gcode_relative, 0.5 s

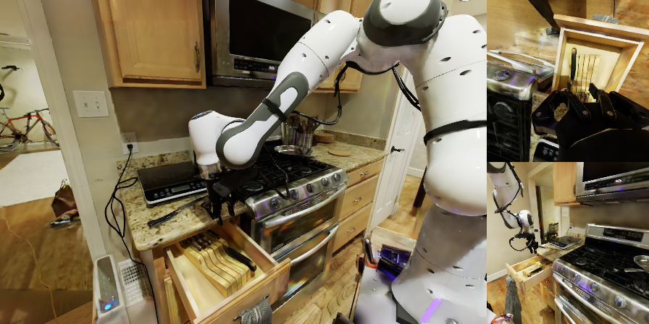R 536 117 60, -9 -17 -98, 12 98 -18, 46. Camera 151 541 450, 56 -76 -32, -80 -60 1

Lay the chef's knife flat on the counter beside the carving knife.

G91 G1 X-2.9 Y-1.6 Z-31.7 A-0.5 B0.8 C1.3 S45.1
